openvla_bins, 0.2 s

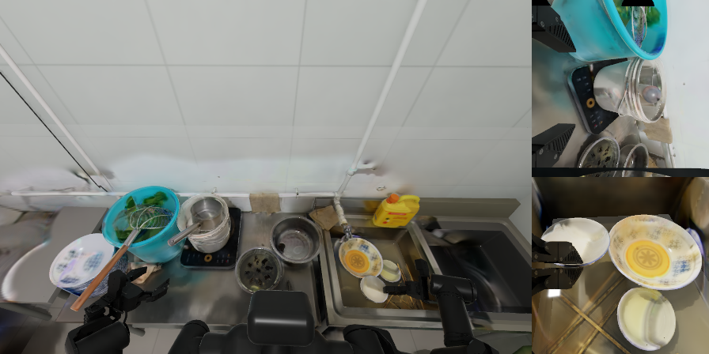R 592 558 1077, -46 42 78, 86 44 27, 5. L -424 387 885, 31 -13 94, 92 30 -26, 108. Camera 1163, 0 -68 -73

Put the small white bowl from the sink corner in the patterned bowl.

121 98 137 127 142 144 0 128 128 128 128 128 128 255
